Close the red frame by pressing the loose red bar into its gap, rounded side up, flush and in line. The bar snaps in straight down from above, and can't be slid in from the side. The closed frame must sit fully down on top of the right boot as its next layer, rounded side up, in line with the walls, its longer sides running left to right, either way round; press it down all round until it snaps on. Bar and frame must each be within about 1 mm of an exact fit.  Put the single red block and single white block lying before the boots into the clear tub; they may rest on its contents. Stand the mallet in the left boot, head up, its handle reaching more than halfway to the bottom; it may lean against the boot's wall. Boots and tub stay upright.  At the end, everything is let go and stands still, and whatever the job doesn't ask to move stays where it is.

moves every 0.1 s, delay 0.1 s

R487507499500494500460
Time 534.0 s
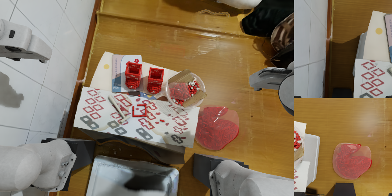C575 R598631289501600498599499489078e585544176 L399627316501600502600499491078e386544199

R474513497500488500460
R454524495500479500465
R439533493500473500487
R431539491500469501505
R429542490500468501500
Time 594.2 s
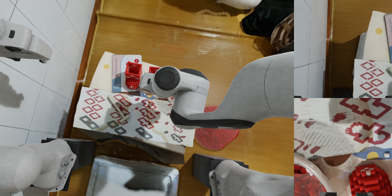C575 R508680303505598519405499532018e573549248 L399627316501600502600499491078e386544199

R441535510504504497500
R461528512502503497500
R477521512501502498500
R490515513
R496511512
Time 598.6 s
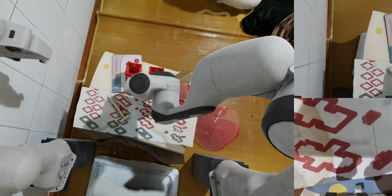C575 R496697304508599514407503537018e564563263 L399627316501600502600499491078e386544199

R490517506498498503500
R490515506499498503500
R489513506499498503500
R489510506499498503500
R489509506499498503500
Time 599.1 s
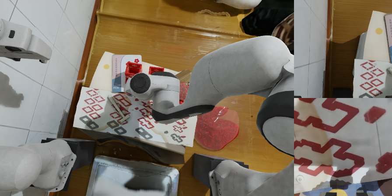C575 R496699304508599513407503537018e563565265 L399627316501600502600499491078e386544199

R489509506499498503500
R490509506499498503500
R491508505499498503500
R494507503
R497504502
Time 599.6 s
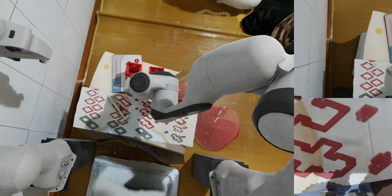C575 R493701305505599513407500535018e563566266 L399627316501600502600499491078e386544199

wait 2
R501498500
R501498500
R501498499
R501498499
R501498499
R501498499
R501498499
R501498499
R501498499
R501498499
R501498499
R501498499
R501498499
R501498499
R501498499
R502498499
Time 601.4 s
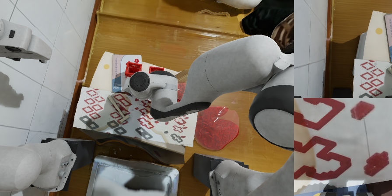C575 R493702306505599513406500535017e563567267 L399627316501600502600499491078e386544199

R502498499500500499490
R502499498500500499490
R501499499
hold
hold
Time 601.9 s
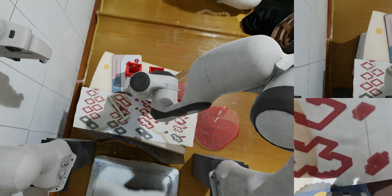C575 R493701305505599513406500535006e563566266 L399627316501600502600499491078e386544199

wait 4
R500485500
R500471500
R501448500
R503432499
R524434500499500500500
R544443500498499500500
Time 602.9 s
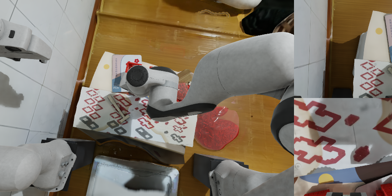C575 R492685306504599512406500535006e568559260 L399627316501600502600499491078e386544199

R567465500496498501500
R580483500495497501500
R583495500495497502500
R581499500495497504500
R577499500496497504500
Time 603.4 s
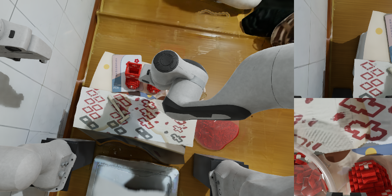C575 R519677307505600506405503532006e580547248 L399627316501600502600499491078e386544199

R575497500497497504500
R574495501498496504500
R573495502498496504500
R554510502499497503500
R535526502501498503500
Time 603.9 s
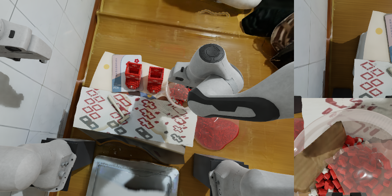C575 R549677308503600498404503528006e587544242 L399627316501600502600499491078e386544199

R513534501502499503500
R499537502501500504500
R492529503500501505500
R490519505500501505500
R490510509501502504500
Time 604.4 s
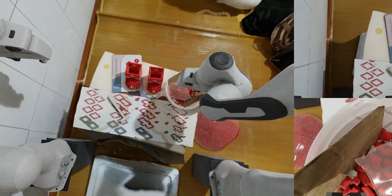C575 R554687305503600498403503525006e591546246 L399627316501600502600499491078e386544199

R492505511502502503500
R492504512502502503500
R493504511502502503500
R494504509
R496504506
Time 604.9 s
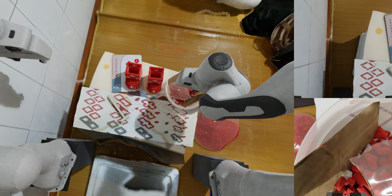C575 R552687307501600500404501527006e591547248 L399627316501600502600499491078e386544199

R498503503
R499502501
hold
hold
R500498499
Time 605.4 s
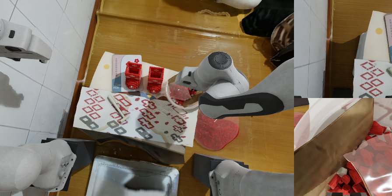C575 R552689308500600499404500527006e592548250 L399627316501600502600499491078e386544199

R501498499
R501498500
R501498500
R501498500
R501498500
R501498500
R501498500
R501498499
R501498499
R501498499
hold
R501500498
R500500498
